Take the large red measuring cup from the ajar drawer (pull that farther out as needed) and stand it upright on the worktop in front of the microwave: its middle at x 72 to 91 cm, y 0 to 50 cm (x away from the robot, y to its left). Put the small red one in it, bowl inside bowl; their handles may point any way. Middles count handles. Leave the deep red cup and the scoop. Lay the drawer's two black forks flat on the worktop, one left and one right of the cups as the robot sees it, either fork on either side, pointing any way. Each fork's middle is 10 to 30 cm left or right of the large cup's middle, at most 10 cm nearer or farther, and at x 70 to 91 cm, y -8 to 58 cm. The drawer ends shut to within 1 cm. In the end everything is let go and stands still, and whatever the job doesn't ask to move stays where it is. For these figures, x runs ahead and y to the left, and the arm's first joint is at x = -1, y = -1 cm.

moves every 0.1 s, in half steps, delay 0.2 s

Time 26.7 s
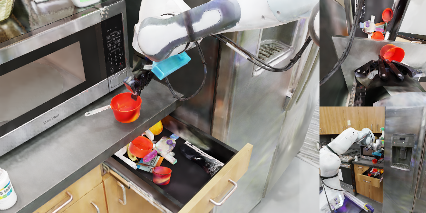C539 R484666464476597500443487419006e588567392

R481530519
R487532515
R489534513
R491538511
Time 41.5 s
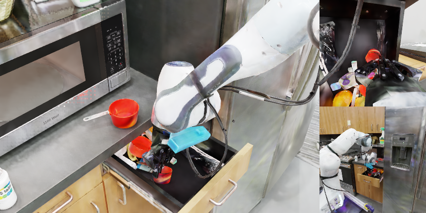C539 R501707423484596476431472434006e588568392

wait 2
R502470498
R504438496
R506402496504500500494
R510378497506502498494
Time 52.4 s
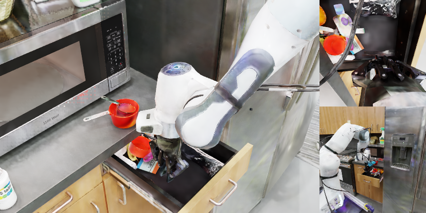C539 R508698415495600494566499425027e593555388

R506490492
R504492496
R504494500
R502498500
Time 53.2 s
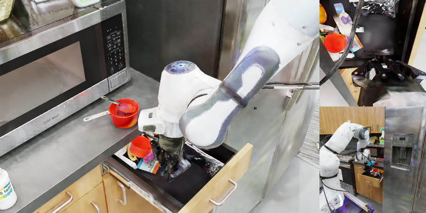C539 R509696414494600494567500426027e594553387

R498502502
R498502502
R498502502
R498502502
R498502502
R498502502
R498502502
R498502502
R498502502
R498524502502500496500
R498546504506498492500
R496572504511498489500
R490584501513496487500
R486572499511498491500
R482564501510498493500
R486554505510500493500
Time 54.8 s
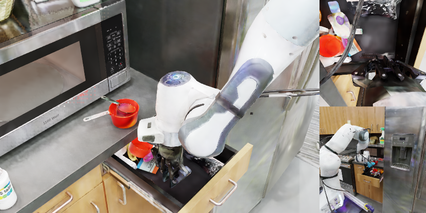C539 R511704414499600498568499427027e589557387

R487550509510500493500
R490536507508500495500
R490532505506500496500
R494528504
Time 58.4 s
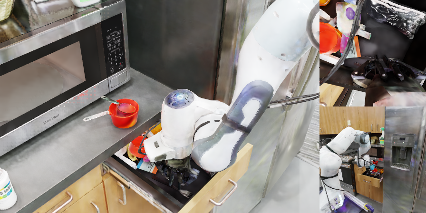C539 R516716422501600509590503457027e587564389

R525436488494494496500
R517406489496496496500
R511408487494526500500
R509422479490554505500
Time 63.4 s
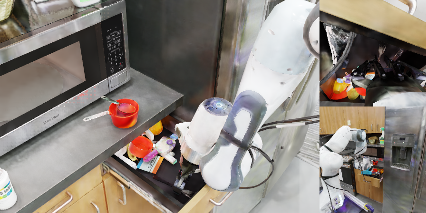C539 R518715419478597510460500408034e582561382

hold
R500502494
R500502494
R500502494
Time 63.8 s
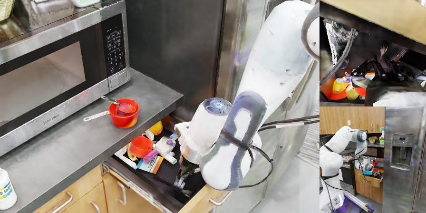C539 R518716420478597510461500408034e582562383

R500502494
R500502494
R500502496
R502502496
R502502496
R502502496500500500466
R502502496500500500466
R504504498500500500470
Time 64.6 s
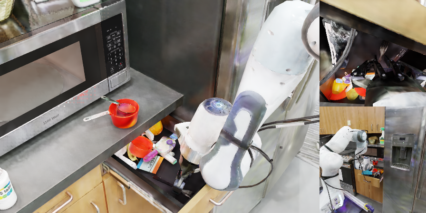C539 R517716420477597509461500408032e582562383

R506504500500500498479
R508504503500500498488
R510504503500500498489
R510504503500500498489
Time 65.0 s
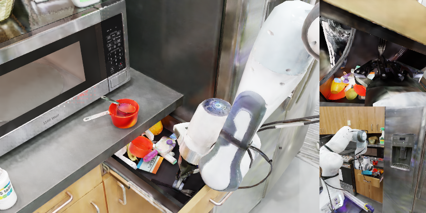C539 R516716419477597509462499408011e582562383

R510504503500500498489
R510504503
R510504503
R510504503
R510504503
R510504503
R510504503
R510504503
R510504503
R510504503
R510504503
R510504503
R510504503
R508468504
R508434504
R507390508
R503350508
R505330522500512500490
R510326535502522500490
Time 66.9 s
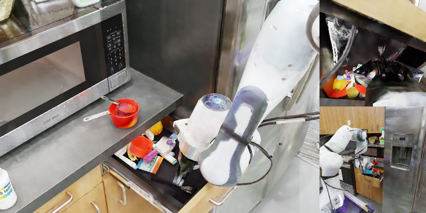C539 R516711421478597509461499408011e584558382

R515340555502538500490
R514356567500550500490
R507374581500558502490
R494386590500562502490
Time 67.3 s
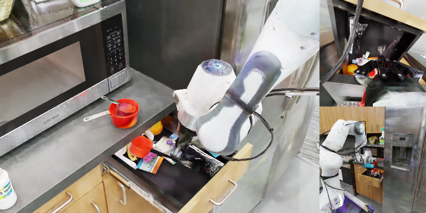C539 R516691429479597512453500412011e591546378

R476406587500556502490
R461424582500548502490
R453440573500540504490
R443458573502534504490
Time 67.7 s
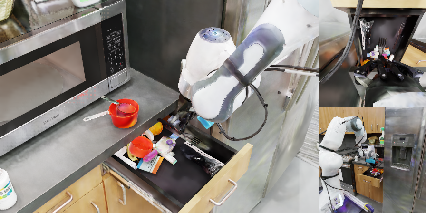C539 R518677444483597517432501427011e594541374

R435474576502532504490
R427484580500530504490
R434490564500524504490
R430492566500522504490
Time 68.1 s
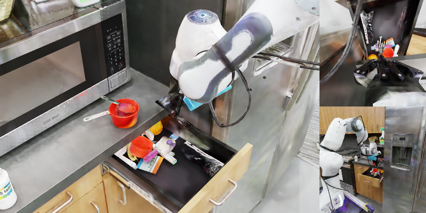C539 R513671455486597520421501438011e591543375

R425494569502522504490
R419492575502524504490
R426490561502522504490
R424492563502522504490
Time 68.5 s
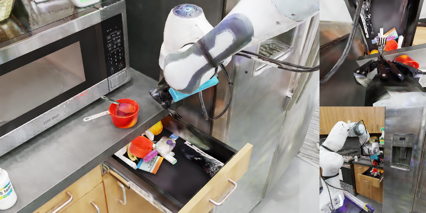C539 R507672465488597521416501445011e586551379

R422494567502522504490
R419492569502522504490
R424492559502520504490
R433506544502516504490
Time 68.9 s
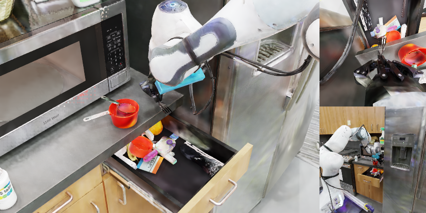C539 R500673474490597522412501453011e582561382

R444514531502512506490
R451518519502510506490
R457516513502508506490
R463506510502508504490
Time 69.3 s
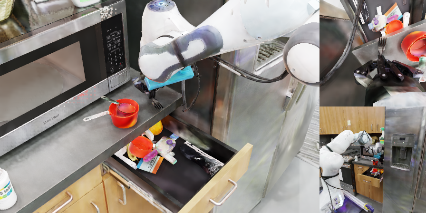C539 R495676481491597522410502457011e579572386

R468500506502508504490
R470496504502506506490
R472490500502506506490
R474492496502506506490
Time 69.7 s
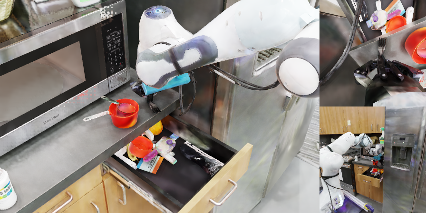C539 R494681483492597523409502458011e577578387

R476498496500506504490
R476500494500506504490
R476500494500506504514
R478500495500506504511
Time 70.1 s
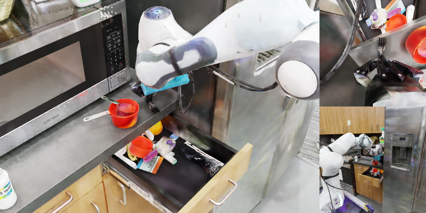C539 R493681483491597523409502458011e577579387

R480500493500506504511
R479500491500506504500
R479500489500506504500
R481500489500504504500
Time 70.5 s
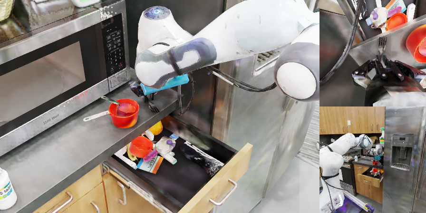C539 R493681484491597523409502459022e577580387

R485500491
R488500493
R492500496
R494500498
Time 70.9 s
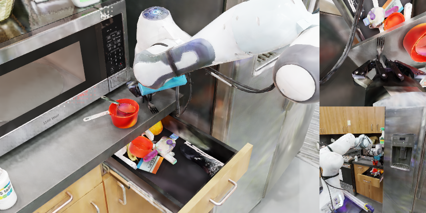C539 R491681483490597523408500460022e577581387

hold
hold
hold
hold
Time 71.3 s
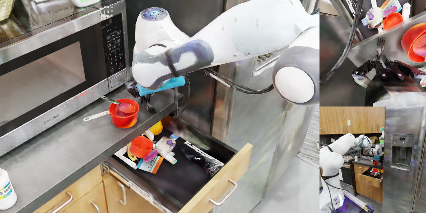C539 R490681482490597523408500461022e576580386

hold
R506466498
R510432493
R520400475500492500500
R531372456500482498500
R550392411498450494500
R566420370497422490500
R576454339497402488500
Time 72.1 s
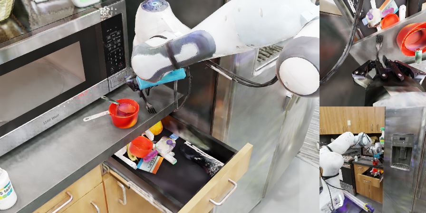C539 R490673481489596524410500457022e578574385

R583472323497394488500
R584488319499386488500
R579496323501384488500
R566512338503380490500
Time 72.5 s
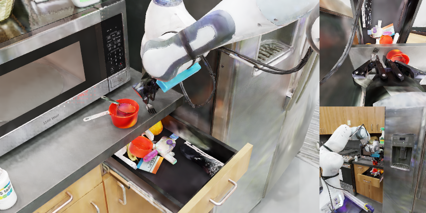C539 R495669463485598515435502424022e584556381

R554526351503380490500
R536546368504380492500
R524562381504380494500
R511572390504380494505
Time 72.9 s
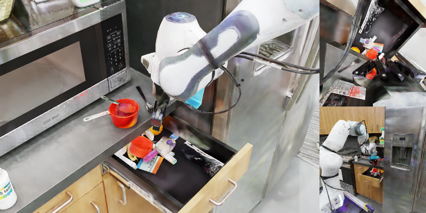C539 R502676440486599503486501401022e590548379

R500582398502380496505
R494580409502388496505
R489574419502396498500
R489540451502426502500
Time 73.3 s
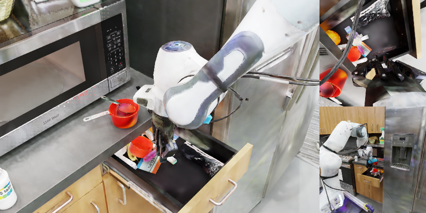C539 R505690422492600495542499409027e590551382

R485510479504454504500
R486486503504474506500
R485474511506482506500
R487472509506486506500
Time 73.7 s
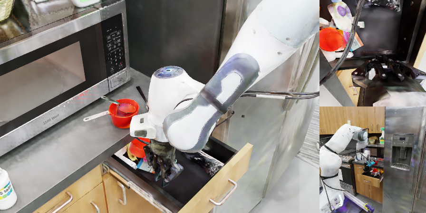C539 R505701413497600491568496427028e587557384

R490472507504488506500
R494476504504490504500
R500480502502494504500
R502486500
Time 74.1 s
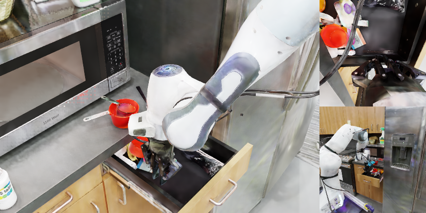C539 R503699414495600492572498430028e588557385

R504492496
R508498495
R508500493
R506500494
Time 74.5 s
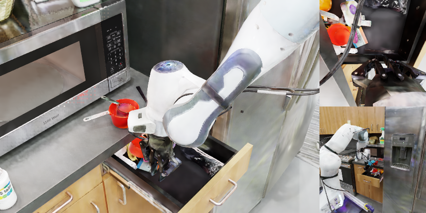C539 R502697415494600493573500432028e589556385

hold
hold
hold
hold
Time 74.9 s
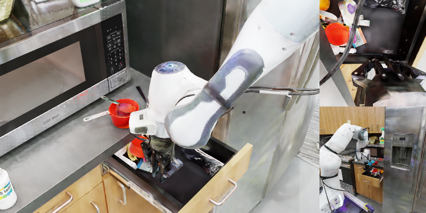C539 R503697414494600493574500432028e589555385

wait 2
R500524502504502496500
R500548502506502492500
R498572502511502491500
R492588501511502491500
R486578503508502493500
R480572505506502496500
